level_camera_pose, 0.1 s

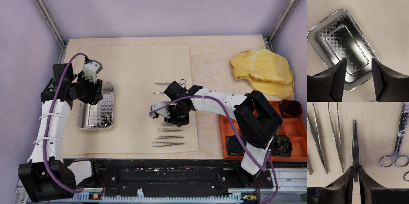R 79 930 397, -32 95 -2, 0 2 100, 8. L -255 769 460, 36 72 60, 86 -1 -51, 40. Camera 960, -3 88 48, 100 3 0
R520732349468595498500502600008 L436692365536572560586499449040

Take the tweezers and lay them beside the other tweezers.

R519734350467594500500501600000
